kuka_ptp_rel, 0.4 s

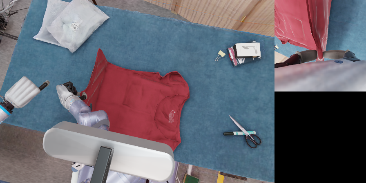R joints 144 -105 -22 -43 -141 14 80, 371 240 149, 35 -42 -84, 0 89 -45, 9, tips -5 103 111, -20 117 138, -22 84 85, -39 81 76, -54 84 60. L joints -25 -49 16 -87 98 81 14, 331 418 183, 19 -3 -98, 80 -57 17, 98, tips 9 76 142, 17 166 139, 25 83 89, 39 87 72, 55 87 60. Camera 229 -31 1093, 21 5 -98, 23 -97 0

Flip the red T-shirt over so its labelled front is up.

R: PTP_REL {A1 -8.22, A2 -7.51, A3 5.44, A4 6.46, A5 6.68, A6 -4.60, A7 -15.43}
R: GRIP(0.0)
L: GRIP(104.3)
